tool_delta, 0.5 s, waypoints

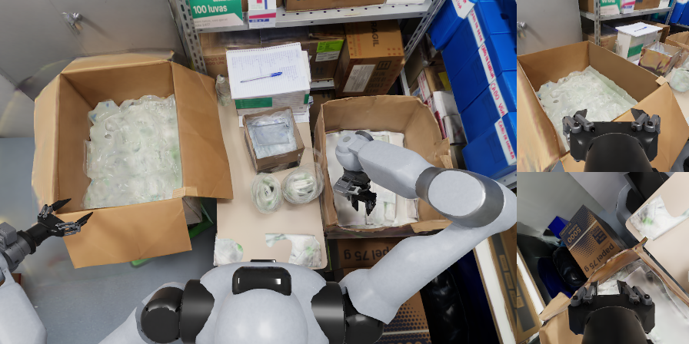R 326 1106 242, 27 89 -35, -75 43 50, 39. L -570 1027 244, 41 60 69, 87 -4 -49, 90. Camera 1307, -2 95 33, 100 2 0

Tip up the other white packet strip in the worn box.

R324583581502469470499
